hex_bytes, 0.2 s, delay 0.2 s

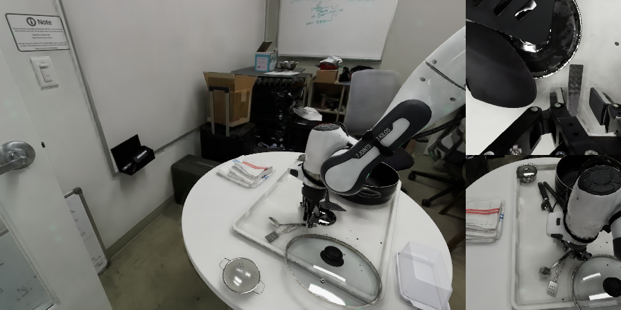R 251 574 600, 0 100 0, -1 0 -100, 33. Camera 598, 0 47 88, 100 1 0

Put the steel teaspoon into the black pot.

7FF8008378008008009F7
